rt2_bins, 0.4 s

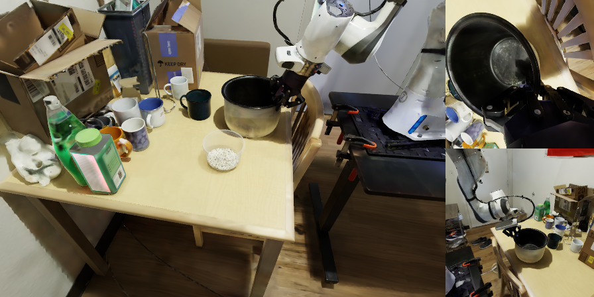R 475 50 131, 28 -20 -94, -76 56 -34, 16. Camera 577 784 590, 9 -73 -68, -99 -12 0

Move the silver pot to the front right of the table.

0 129 124 151 128 127 126 254
